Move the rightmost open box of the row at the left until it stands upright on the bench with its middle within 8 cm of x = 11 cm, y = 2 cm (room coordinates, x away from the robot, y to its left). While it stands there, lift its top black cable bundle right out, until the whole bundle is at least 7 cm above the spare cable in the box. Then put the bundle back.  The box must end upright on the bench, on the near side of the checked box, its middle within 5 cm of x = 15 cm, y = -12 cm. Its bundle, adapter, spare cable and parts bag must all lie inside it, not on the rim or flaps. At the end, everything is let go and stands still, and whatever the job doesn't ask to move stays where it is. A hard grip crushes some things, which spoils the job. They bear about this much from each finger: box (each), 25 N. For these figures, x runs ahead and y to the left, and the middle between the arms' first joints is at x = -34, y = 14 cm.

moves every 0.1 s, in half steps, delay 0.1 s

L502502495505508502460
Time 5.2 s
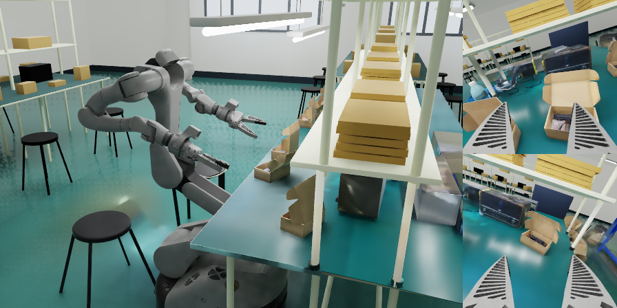C520 R494652631590533472483468407119e348615705 L534649751588536470460525412119e420590847

L504506492513516506460
L502512489520522510460
L501514485523528511460e496490501
L502514482523530511460e500500500
L507510489523528511483
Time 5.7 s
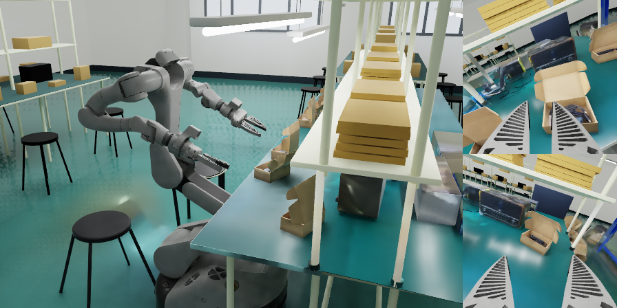C520 R494652631590533472483468407119e348615705 L536651749578548460441535427027e424585848

L507510485525530510500
L507512483525530510500
L507514485525530510500e566496506
L507512485525530510500e571492502
L512508487524530508500
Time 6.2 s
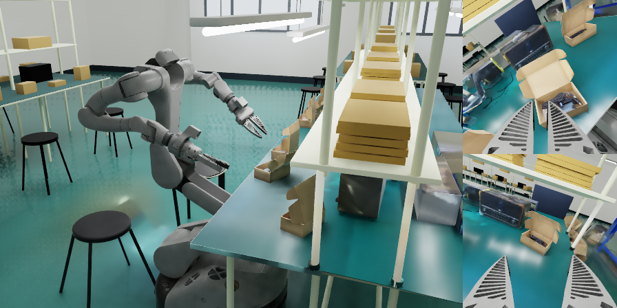C520 R494652631590533472483468407119e348615705 L537653746561564453421541454025e437581849

L511508483525530510500
L510512486525530510500
L507510485525530510500
L508512487525530510500
L508512487525530510500
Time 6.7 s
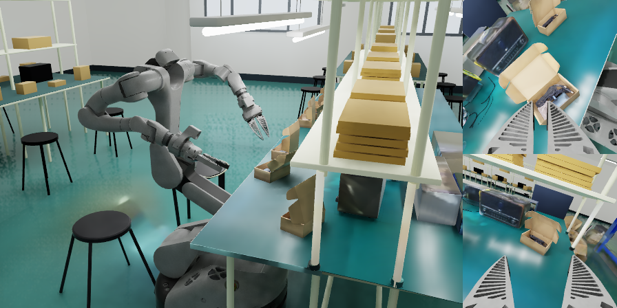C520 R494652631590533472483468407119e348615705 L540654743544577454410540482025e455574847

L507512485525530510500
L508510480523532511500
L508510480523532511500
L508510482525532510500
L528484477525534506500e608534457
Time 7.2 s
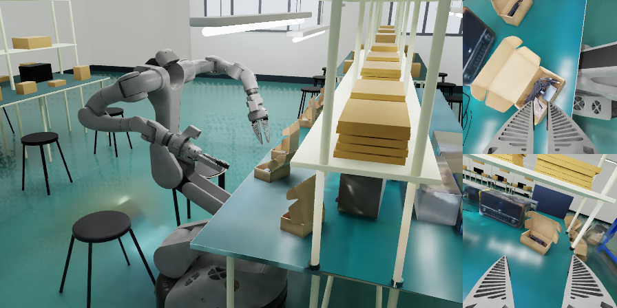C520 R494652631590533472483468407119e348615705 L538661741523590462405529512025e473569840

L544472474531542504500e637560444
L547468472539550507500e663546429
L546466462544560510500e686494410
L546462456549568512500e705440386
L548456455555578512500e718392362
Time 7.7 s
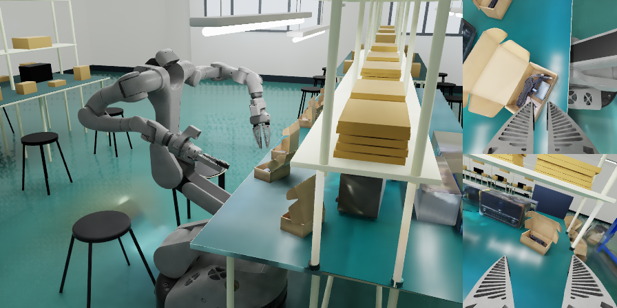C520 R494652631590533472483468407119e348615705 L539666742514593467405522522025e481577837

L547454464564586513500e720338336
L547450477570594511500e717302312
L547466502570590507500e696296319
L553484530573584501500e672294328
L556500567568574495500e638296353
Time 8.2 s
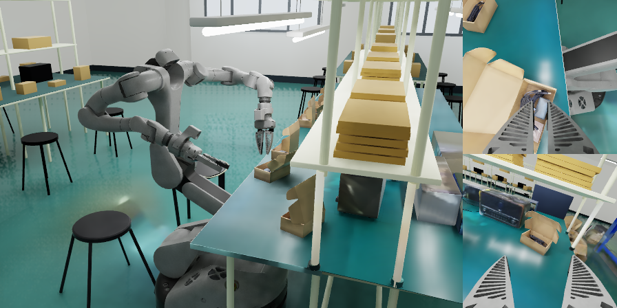C520 R494652631590533472483468407119e348615705 L538669729498594466409512539025e497580828

L562508595564560490500e603304378
L567512614557548486500e570320405
L569508620548534485500e543342429
L568504612537522485500e521372452
L563496588524514485500e506404470
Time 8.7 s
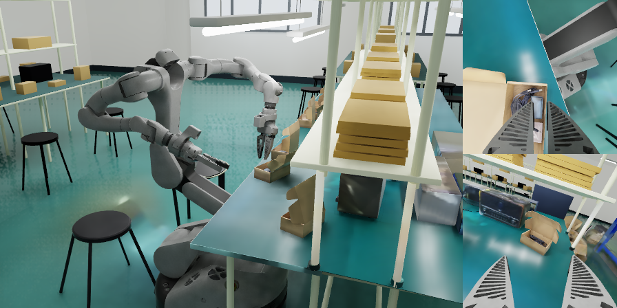C520 R494652631590533472483468407119e348615705 L538676733489599487422499562025e511566815

L554488549510506488500e497438486
L536482506499502492500
L510498499
L499510504
L499512504
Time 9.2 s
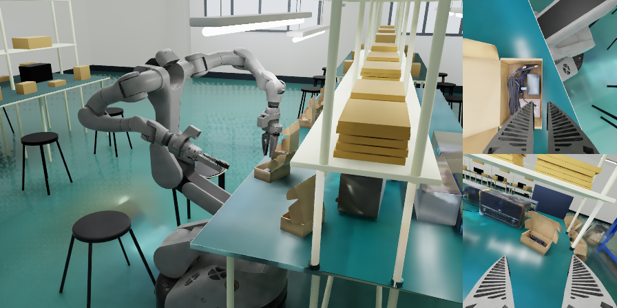C520 R494652631590533472483468407119e348615705 L545676741494600495425499566025e512555811

L500512506e500484494
L499508504e501480491
L511492494
L507494495
hold
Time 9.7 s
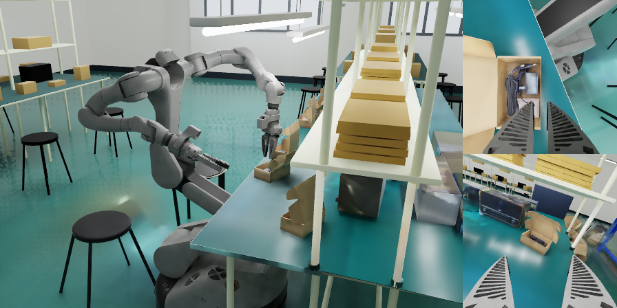C520 R494652631590533472483468407119e348615705 L545677742494600495425499566025e512554810

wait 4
L497520499
L496538499
L494546502
L499542503
L499540503
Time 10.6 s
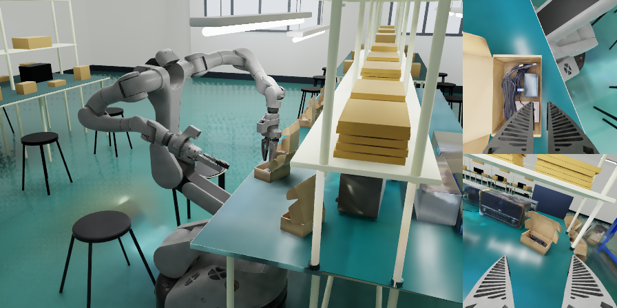C520 R494652631590533472483468407119e348615705 L545684742494600494424499566025e514556809

L499536503
L499524503
L499510503500502500480
L501504502500502500480
L501502502500500500494e502490493
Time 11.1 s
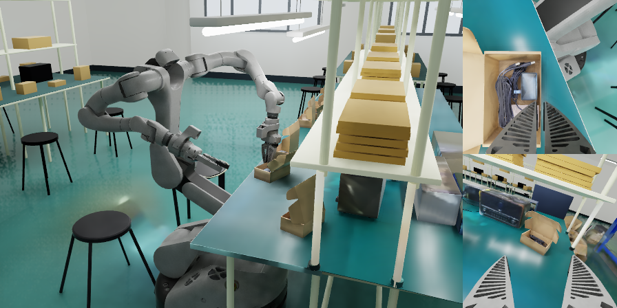C520 R494652631590533472483468407119e348615705 L544689742494600494425499566007e515558807

Le502488493
L503488501
L503478501
L501472502
L500472500
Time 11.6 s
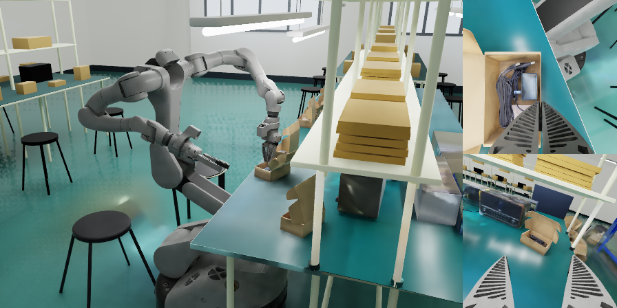C520 R494652631590533472483468407119e348615705 L544686742494600494425499566002e515556807

L500482500
L502492499
hold
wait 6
L491500480500496500500
L483500459500492500500
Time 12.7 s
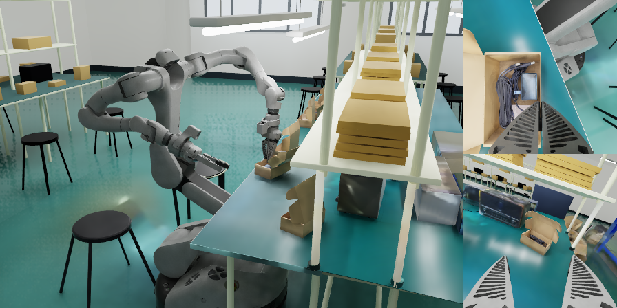C520 R494652631590533472483468407119e348615705 L544684742494600494424499565002e514554807

L478502444500490500500
L474504439502488499500
L473504437502488499500
L471506438502488499500
L472506440502486499500
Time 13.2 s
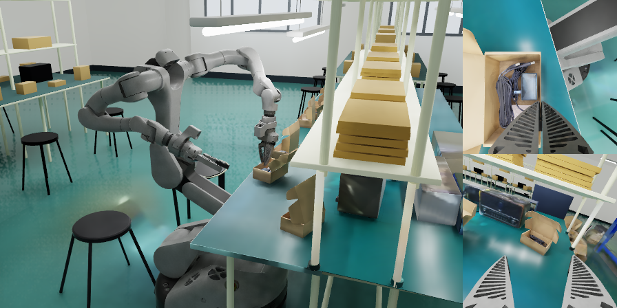C520 R494652631590533472483468407119e348615705 L538683725495600493417499556002e519555797

L470508441502488499500
L472508440500488500500e520528455
L472508440500488500500e518532455
L469512443503486501500
L470510441503486501500
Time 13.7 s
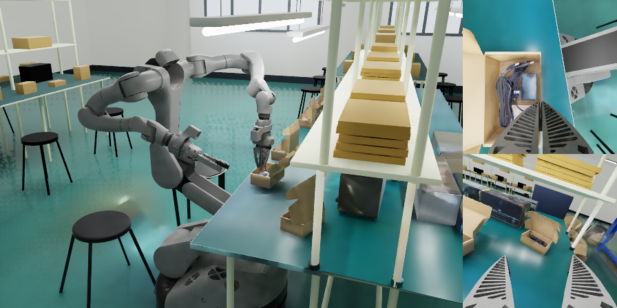C520 R494652631590533472483468407119e348615705 L532683711496600492411500546002e523558786

L473508437502488499500
L472510440502488499500
L472510440501486502500
L472510440501486502500
L472508440502486499500e500520434
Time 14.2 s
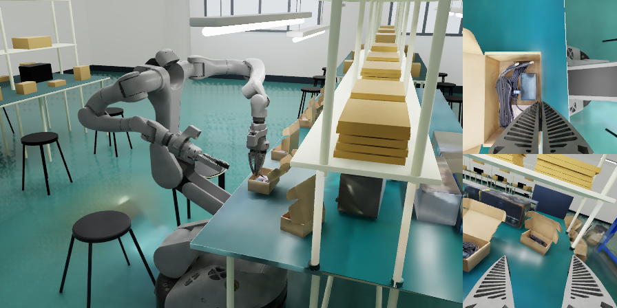C520 R494652631590533472483468407119e348615705 L525683693497600492406500533002e526565770

L469508439502486499500e496516429
L478504433500488500500
L476506434500488500500
L471506438502486499500e481486424
L478502433501486497500
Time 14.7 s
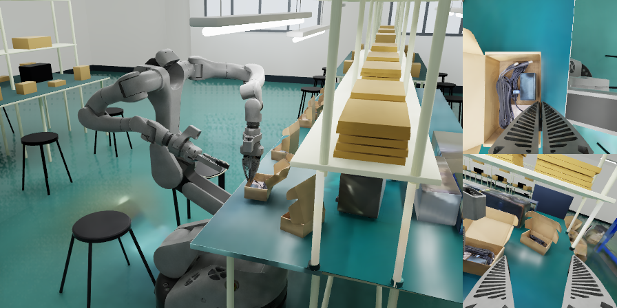C520 R494652631590533472483468407119e348615705 L517684678496600493402498521002e524569755

L489504434499488496500
L485514446499490498500
L489526470
L494532483
L499524492e491480482
